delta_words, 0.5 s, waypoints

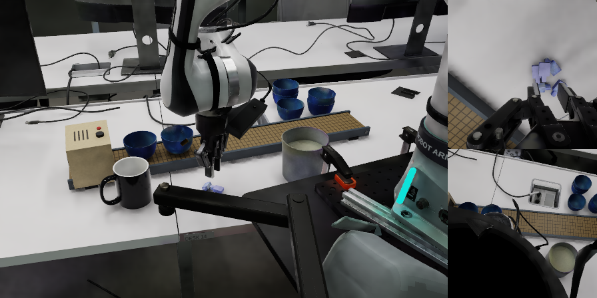R -28 598 842, -1 100 0, -46 0 -89, 30. Camera 667, 0 54 84, 100 0 0

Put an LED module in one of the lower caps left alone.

R right 13 down 16 near 7 ccw 1 open 1
